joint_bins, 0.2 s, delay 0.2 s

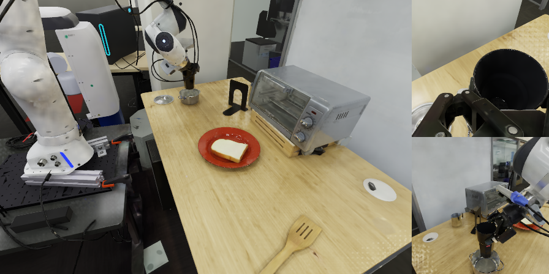R joints 25 12 6 -128 111 155 45, 534 362 180, 37 71 -60, 88 -47 0, 74. Camera 351 -667 550, 20 76 -62, 97 -26 0

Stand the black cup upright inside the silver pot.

128 136 127 130 138 125 115 96
